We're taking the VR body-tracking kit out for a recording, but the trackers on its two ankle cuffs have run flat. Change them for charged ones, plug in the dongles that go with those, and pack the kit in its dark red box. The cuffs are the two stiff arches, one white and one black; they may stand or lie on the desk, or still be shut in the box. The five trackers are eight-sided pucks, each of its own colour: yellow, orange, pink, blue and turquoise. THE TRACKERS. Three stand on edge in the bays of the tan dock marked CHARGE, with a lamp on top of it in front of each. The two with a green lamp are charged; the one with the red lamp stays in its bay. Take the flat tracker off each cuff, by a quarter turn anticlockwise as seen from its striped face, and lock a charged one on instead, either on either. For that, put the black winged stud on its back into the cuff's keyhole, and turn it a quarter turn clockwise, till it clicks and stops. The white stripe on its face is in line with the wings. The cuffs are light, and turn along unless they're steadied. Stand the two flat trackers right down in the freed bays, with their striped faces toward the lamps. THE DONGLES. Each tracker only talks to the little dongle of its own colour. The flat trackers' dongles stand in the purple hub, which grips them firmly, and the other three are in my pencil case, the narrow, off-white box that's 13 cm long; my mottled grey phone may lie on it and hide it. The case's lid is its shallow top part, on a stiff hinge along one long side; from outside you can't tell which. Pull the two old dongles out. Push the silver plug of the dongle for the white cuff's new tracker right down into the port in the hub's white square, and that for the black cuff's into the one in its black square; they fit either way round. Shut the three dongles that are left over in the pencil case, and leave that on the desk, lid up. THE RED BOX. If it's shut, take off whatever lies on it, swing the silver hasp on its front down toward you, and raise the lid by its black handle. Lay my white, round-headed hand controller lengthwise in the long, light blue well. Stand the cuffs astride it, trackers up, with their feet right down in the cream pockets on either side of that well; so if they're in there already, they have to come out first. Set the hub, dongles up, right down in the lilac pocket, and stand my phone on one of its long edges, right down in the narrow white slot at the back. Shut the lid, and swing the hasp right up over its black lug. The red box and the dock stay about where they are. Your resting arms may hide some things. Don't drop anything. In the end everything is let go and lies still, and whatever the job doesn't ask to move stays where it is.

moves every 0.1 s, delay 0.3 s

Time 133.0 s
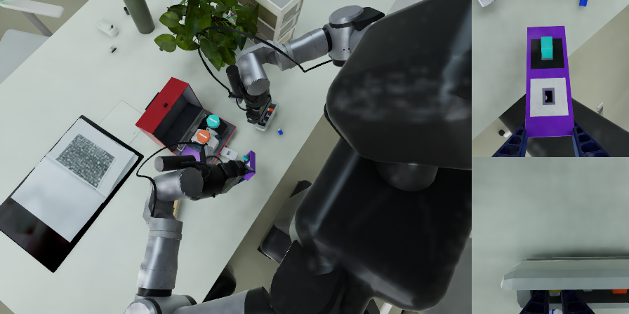C574 R532726347514599493544500590013e577637368 L518695289560574531558434547040e476629206

R501503501
R501503501
R501503500500500499490
R501503500
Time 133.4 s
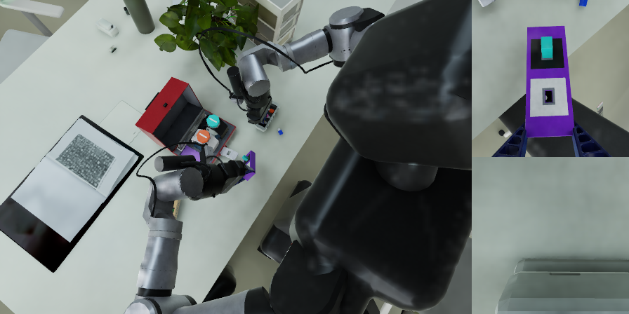C574 R533728347514599493544500590013e578637367 L518695289560574531558434547040e476629206

hold
hold
hold
hold
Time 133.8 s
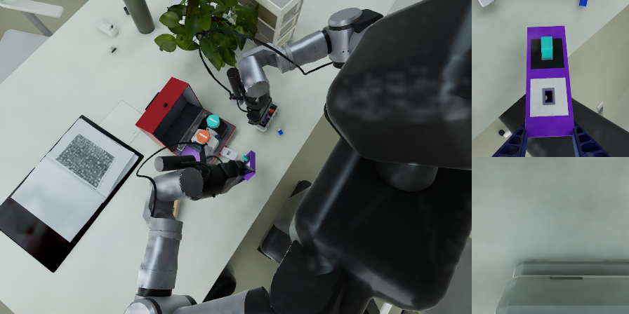C574 R533729347514599492544500590013e577638367 L518695289560574531558434547040e476629206

hold
hold
hold
hold
R500499502500500500514
R500499502500500500507
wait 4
